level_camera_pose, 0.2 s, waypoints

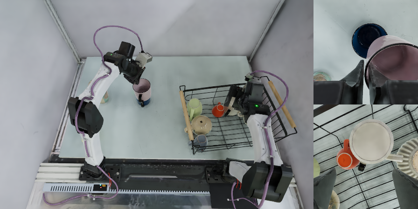R 361 796 470, 16 69 71, 96 8 -29, 85. L -121 775 596, 38 85 36, 69 0 -73, 5. Camera 966, -3 86 51, 100 3 0
R590699367516569571596508471085 L470694399538585536569500427005

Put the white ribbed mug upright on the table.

R593703366520572567595502469085 L467694398536586536570501429000
